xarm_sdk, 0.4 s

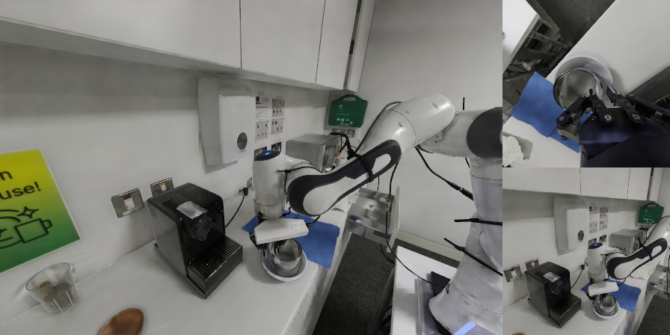R 522 336 78, -4 -5 -100, 63 78 -6, 31. Camera 287 705 545, 61 -71 -36, -76 -65 0
arm.set_servo_cartesian([522.3, 336.5, 78.0, -176.4, 0.0, 141.0])
arm.set_gripper_position(298)

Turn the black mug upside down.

arm.set_servo_cartesian([526.7, 281.5, 131.1, -176.4, -3.3, 138.5])
arm.set_gripper_position(293)
